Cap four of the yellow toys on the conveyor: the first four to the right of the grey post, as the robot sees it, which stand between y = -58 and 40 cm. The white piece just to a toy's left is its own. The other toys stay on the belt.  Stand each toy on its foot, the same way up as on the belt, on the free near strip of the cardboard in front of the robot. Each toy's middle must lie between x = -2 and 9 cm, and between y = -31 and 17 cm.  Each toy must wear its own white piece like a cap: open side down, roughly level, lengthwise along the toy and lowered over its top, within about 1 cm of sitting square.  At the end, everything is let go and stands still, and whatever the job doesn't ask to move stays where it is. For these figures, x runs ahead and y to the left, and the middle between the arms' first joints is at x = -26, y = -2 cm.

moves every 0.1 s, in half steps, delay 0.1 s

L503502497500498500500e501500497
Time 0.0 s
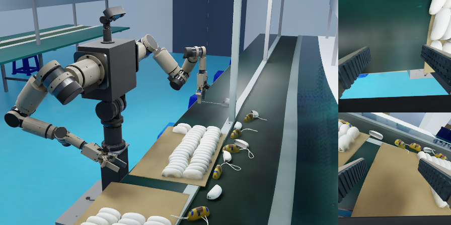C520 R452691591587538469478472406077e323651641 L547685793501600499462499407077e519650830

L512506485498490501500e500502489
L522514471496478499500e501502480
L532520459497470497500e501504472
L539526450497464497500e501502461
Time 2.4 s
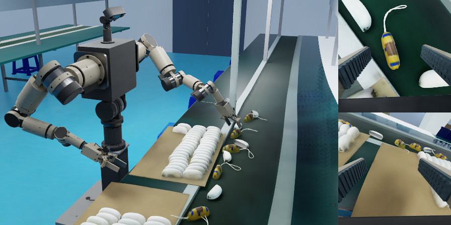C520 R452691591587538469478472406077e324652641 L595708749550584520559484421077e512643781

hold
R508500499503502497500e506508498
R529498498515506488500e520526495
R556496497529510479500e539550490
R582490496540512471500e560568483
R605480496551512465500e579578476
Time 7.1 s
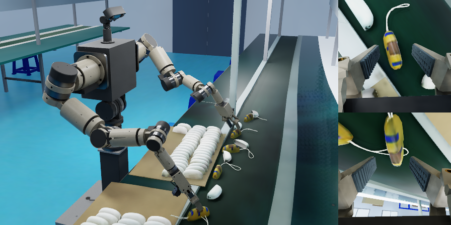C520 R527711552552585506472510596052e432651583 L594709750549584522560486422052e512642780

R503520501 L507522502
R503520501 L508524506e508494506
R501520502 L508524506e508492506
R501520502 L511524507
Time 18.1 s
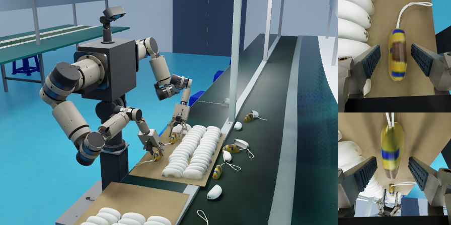C520 R484713670527584547407510535052e423657584 L504712719474584453405486527051e503668812

hold
R500488500 L500488500
R500476500 L500476500
R502470499 L500472500
R502472499 L500472500
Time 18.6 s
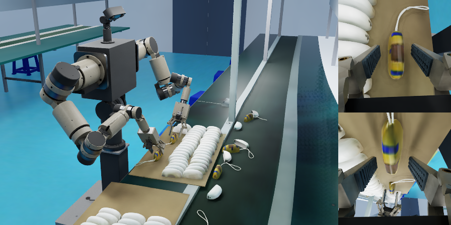C520 R483709670526584547407509535052e424656583 L504708719474584453405486527051e504667811

R503472501 L501472497
R501472502 L501472497
R500482500e501506508 L500482500e497500491
R502480499e500508511 L500482500e496502489
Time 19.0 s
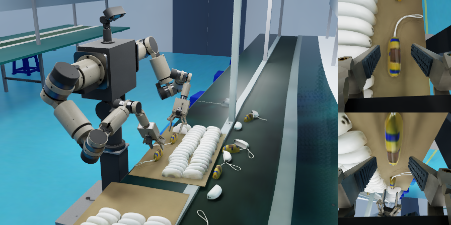C520 R484704670526584547407509535052e426654583 L504704719474584453405486527051e506666810

R501474502 L499474498
R501472502 L502472499
R500472500 L502472499
R502472499 L500472500
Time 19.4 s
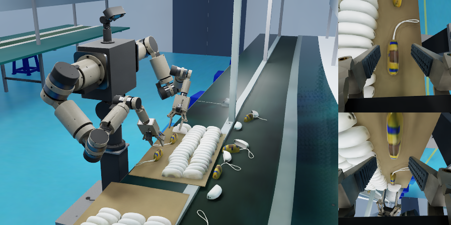C520 R483699670526584547407509535052e427654584 L504698719474584453405486527051e507665808

R503472501e507506513 L500472500
R501482502e500514517 L501482497
R499492503 L501494497
hold
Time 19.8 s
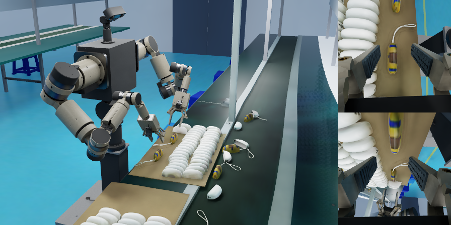C520 R484694670526584547407509535052e429654586 L504694719474584453405486527051e508663807

hold
hold
L504500499501496502500e499500498
L513504493503490501500e498500494
L524510489506480500500e498500488
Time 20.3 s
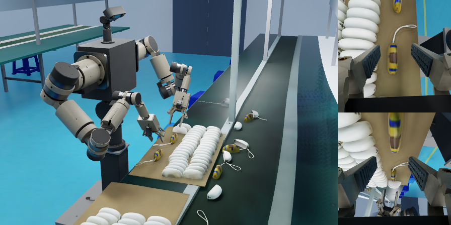C520 R484694670526584547407509535052e429654586 L506694718475584452404485523051e508663805

L534514483509470501500e496498482
L544516480510464503500e496498476
L554516479511458502500e494496472
L560516477511452500500e493496469
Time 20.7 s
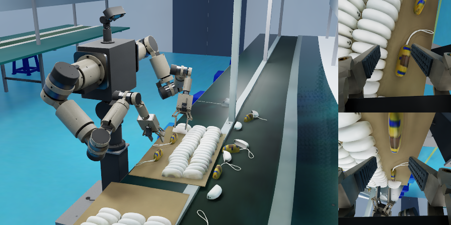C520 R484694670526584547407509535052e429654586 L516698714488588454402483493051e507662801

L564516477510446499500e490496465
L565514481510442499500e491494463
L567508480508440497500e491492463
L568502482503442497500e488490462
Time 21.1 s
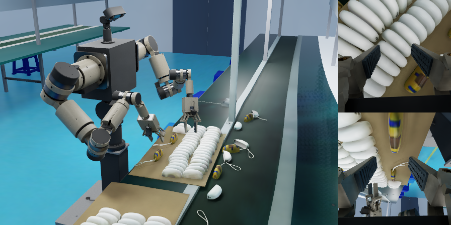C520 R484694670526584547407510535052e429654586 L529701710506591459412486455051e505661794

L567498485500442494500e487492462
L564492488499442492500e488488462
L558486490497444491500e488486462
L556480491496448489500e487486464
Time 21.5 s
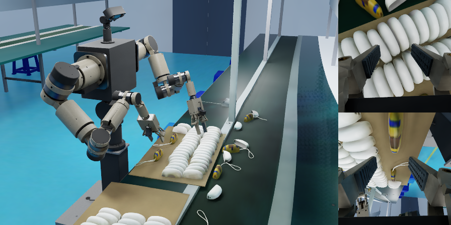C520 R484694670526584547407510535052e429654586 L546699707531590469446490417052e502659785

L550478491493452487500e488486466
L543474491491458486500e488490472
L536472494490464489500e489490474
L530474494490468489500e490490478
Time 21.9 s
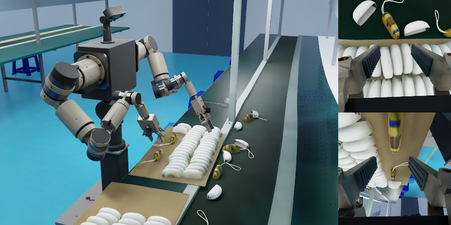C520 R484694670526584547407510535052e429654586 L556694706549584477476487404052e500656779

L523478494492476490500e494492483
L516482497494484494500e495494487
L508490497497492497500e497496492
L502496499e499498496
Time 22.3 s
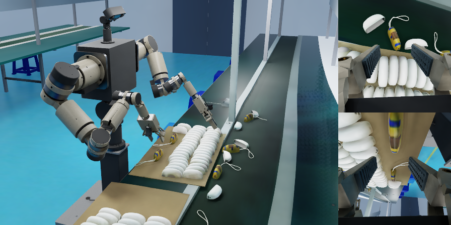C520 R484694670526584547407510535052e429654586 L560690705556580480488484402052e498655776

hold
hold
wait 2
R504498501501502502500e501500502
R516494498503508501500e501500502
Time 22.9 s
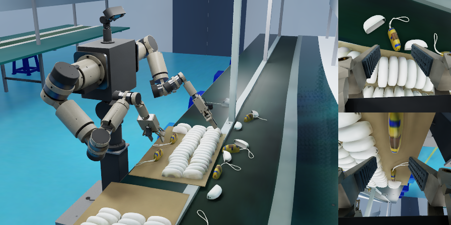C520 R484694670526584547407509535052e429654586 L560690705557580480489484402052e498655775

R530486496506516500500e501500502
R542478492509522501500e504500505
R554470489513528502500e507500508
R566462487516534503500e508500510
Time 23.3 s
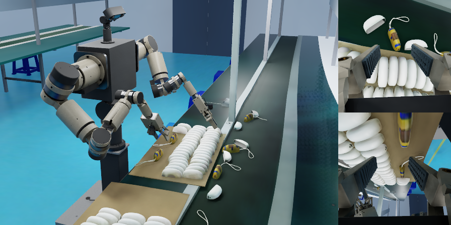C520 R493689669534581548414505551052e430655587 L560690705557580480488484402052e498655775

R572458481518540504500e511500513
R579452476522544503500e509502514
R583448470527548505500e512500515
R585446463531552508500e512500517
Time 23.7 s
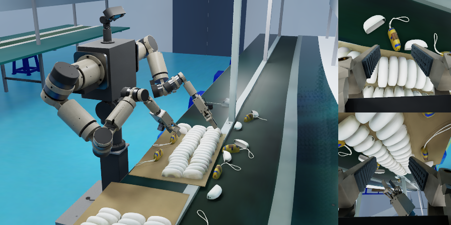C520 R508680664546575548433494574052e432655590 L560690705557580480488484402052e498655775

R586446456533552509500e513500519
R584448451538554510500e513500519
R580450446543558512500e512502521
R577456441545558514500e513502523
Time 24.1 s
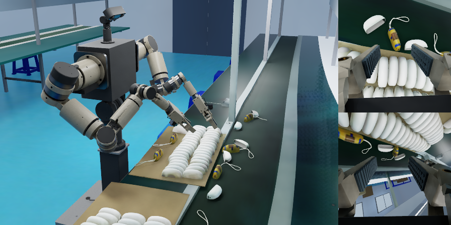C520 R527669653560566544471466590052e434655594 L560690705557580480488484402052e498655775

R571464438548556515500e514500522
R564474437551556518500e515500524
R560484436552554520500e516500526
R553494441554552521500e514500527
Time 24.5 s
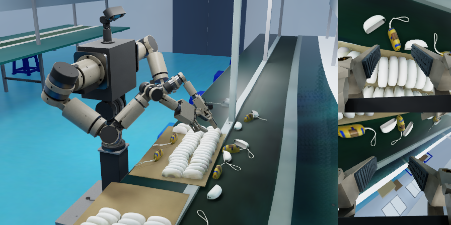C520 R543662639571559538516433573052e437655599 L560690705557580480488484402052e498655775

R547506443557554522500e512500528
R539518450556550525500e512500528
R531530457554548525500e513500529
R526538467554546525500e511500530
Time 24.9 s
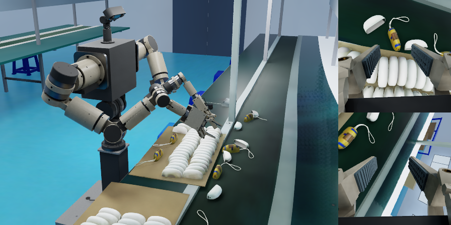C520 R554665625575557532554418518052e441655606 L560690705557580480488484402052e498655775

R520546478554542527500e511500530
R514552486551540529500e510498528
R509556497548538527500e508500529
R505560507546536528500e506500528
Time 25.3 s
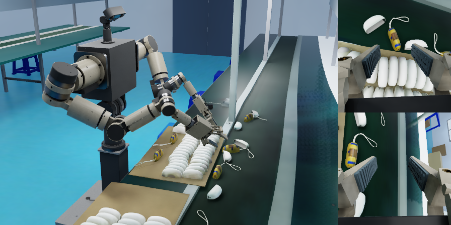C520 R557677621573560532568435467052e443655612 L560690705557580480488484402052e498655775

R501560515544532527500e507500525
R497558520539528526500e507500525
R495556527535526526500e506498523
R492552531532524525500e504500524
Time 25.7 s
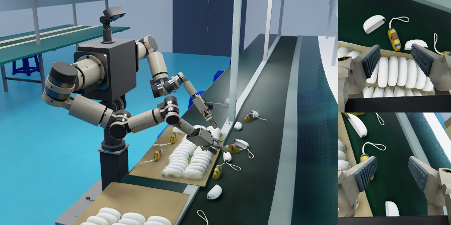C520 R557689624568565534568461438052e444655617 L560690705557580480488484402052e498655775

R490548531529518522500e503500520
R492540531526516518500e503498516
R491534529519514517500e502500516
R492526524515510512500e500500513
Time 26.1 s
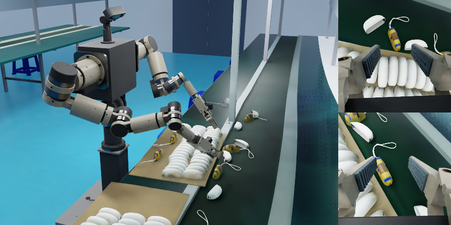C520 R555699631563568538562486423052e445655621 L560690705557580480489484402052e498655775

R493518517512506509500e501500508
R497510510506504506500e501498504
R501502504e501500502
hold
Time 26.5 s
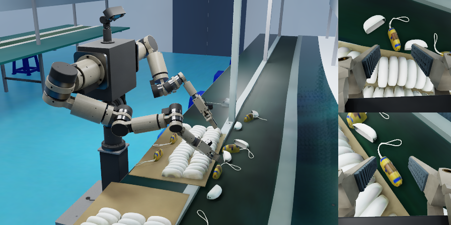C520 R554702634561569540559495419052e445654623 L560690705557580480488484402052e498655775

hold
hold
hold
R500504500500500500510 L508510497499500498514
R500508500500500500510 L513520495499500498514
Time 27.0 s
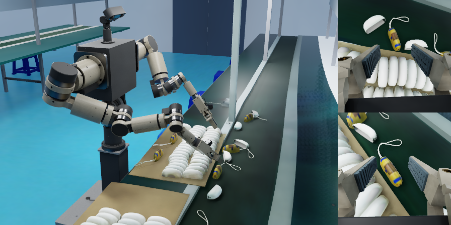C520 R554702634561568540559496419054e445654623 L561690704557580480488484402056e498655775

R502508499498500501507 L514524497500498500509
R502508499 L516522497
R503508501e496502482 L516520497e515492505
R503510501e495502480 L516522497e515492507
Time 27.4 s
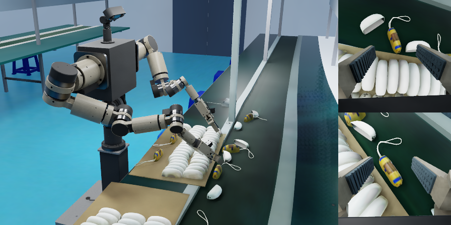C520 R555704635561568540559495419061e445654622 L564696703557580480489483402065e499655776

R499514496 L516520497
R499508498 L512516498
R500506500 L512516498
R502508499 L515520495
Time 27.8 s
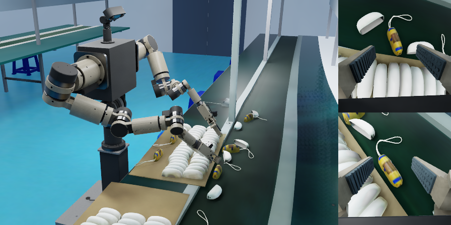C520 R555706634561569540559495419061e445654620 L567699703557579480489484402065e501654777

R502510499 L516522497
R502508499 L514522497
R502508499e500496483 L516522497
R502508499e500496481 L516520497498498501500
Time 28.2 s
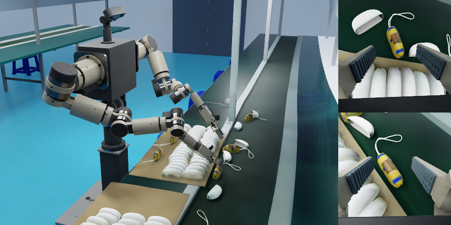C520 R555707634561569540559495419061e445654620 L570704702557579480489484402065e501653776

R499512496 L516520497
R500508500 L511518496
R503508501 L511516496
R503510501 L516520497
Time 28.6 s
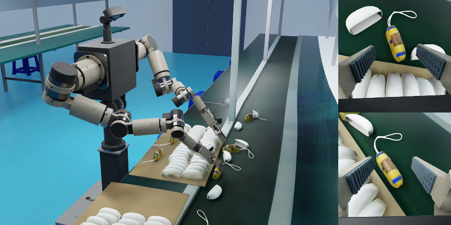C520 R556710634560569540559495419061e445654618 L573709701557580480489483402065e502651775

R503510501 L516522497
R503508503 L516520497
R503508503e505488490 L516520497499498498500
R503510503e507488489 L516520497
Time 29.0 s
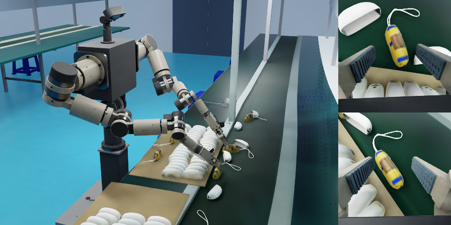C520 R556711635561569540559495419061e445653618 L576713700558579480490483402065e502649774

R502512499 L514520497
R503506501 L511516496
R503510503 L509512497
R505514502 L510512499
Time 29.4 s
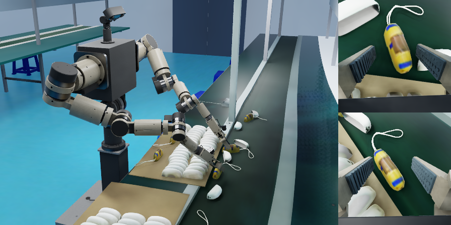C520 R557713635561569540559495419061e446652617 L579718699558579480490483402065e502645771

R503508501501500502460 L506506498500500500460
R501500502501500502460 L502500499500500500460
R500498500500500500460 L500500500500500500460
R500500500500500500468 L500500500500498500464
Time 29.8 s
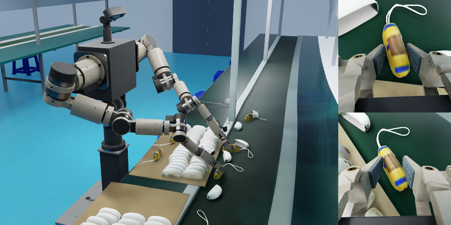C520 R558715635560569540559496419029e447650617 L580719699558579480490483402031e503643770

R500502500500500500477 L500500500500500500473
R500500500500500500477 L500498500498500501474
R500500500500500500477 L501500502500500500474
R500488500 L500488500
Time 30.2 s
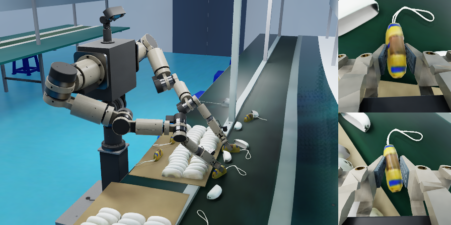C520 R558715635560569540559496419024e447650617 L580719699558579480490483402027e503644770

R500476500 L500476500
R500474500 L500474500
R500474500 L500472500
R500474500 L500472500
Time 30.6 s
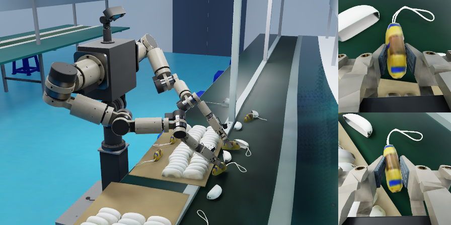C520 R558710635560569540559496419024e447651617 L580714699558579480490483402027e503644771

R502474499 L500474500
R502474499 L500474500
R500472500e499496485 L502472499
R500472500e498496484 L502472499e513492508
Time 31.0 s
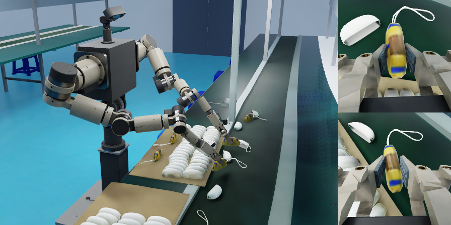C520 R558704636560569540559496419024e446651616 L580708699558579480490483402027e504644772

R499476496 L500472500e516492509
R501486497 L503482501
R502496499 L500494500
hold
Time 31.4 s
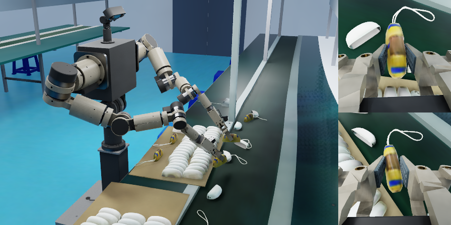C520 R557700635560569540559496419024e446650614 L580703699558579480490483402027e506643772

hold
hold
L499498496e501502502
L493490487498508501490e504502505
L487478475496518501490e506504511
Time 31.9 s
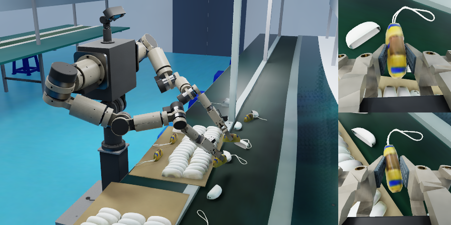C520 R557700635560569540559496419024e446650614 L580703698558579479489483402027e506642773

L479470465498524501490e508502510
L469460456497532499490e510500509
L461448450495538498490e512502515
L454442448495542498490e512500515
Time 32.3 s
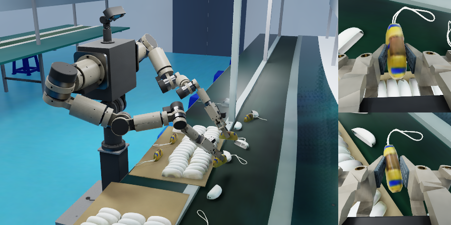C520 R557700635560569540559496419024e446650614 L574695689552578465467480408027e508643775

L444434446495548493490e512498515
L437426448494552489490e513500519
L428424453493554487490e513500519
L421420458490554484490e514500521
